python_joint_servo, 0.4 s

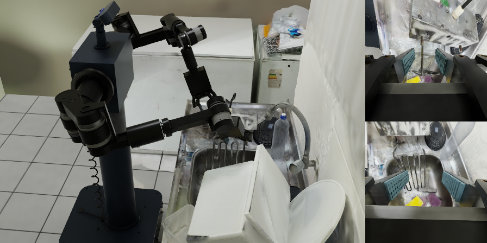R joints 11 37 -70 119 76 -63, 570 -265 195, 25 53 -81, 96 -23 15, 68. L joints -23 99 -57 86 -91 11, 449 -8 160, 33 -1 -94, 92 23 32, 44. Camera 492 -1561 1166, -8 82 -56, 99 10 0
right.servo_j([0.200, 0.653, -1.221, 2.086, 1.330, -1.093])
right.gripper.move(0.068)
left.servo_j([-0.403, 1.728, -0.996, 1.506, -1.587, 0.187])
left.gripper.move(0.044)

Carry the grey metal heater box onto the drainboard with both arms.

right.servo_j([0.171, 0.678, -1.215, 2.115, 1.327, -1.112])
right.gripper.move(0.069)
left.servo_j([-0.388, 1.746, -0.977, 1.519, -1.581, 0.187])
left.gripper.move(0.046)
